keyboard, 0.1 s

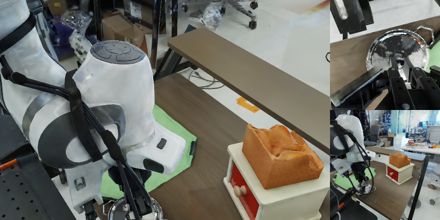R -58 567 385, 0 100 0, -38 0 92, 17. Camera 614, 0 64 77, 100 0 0

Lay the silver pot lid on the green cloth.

> a1 r10 x16
